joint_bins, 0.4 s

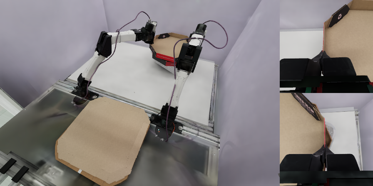R joints -3 124 117 -32 1 -1, 584 -335 181, 78 -5 -63, -5 -100 1, 1. L joints -33 136 128 -18 -29 -14, 584 12 190, 92 -2 -39, -2 -100 1, 1. Camera -439 -318 735, 61 26 -74, 40 -92 0

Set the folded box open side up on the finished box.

125 132 129 131 125 126 0 127 138 141 125 126 127 0
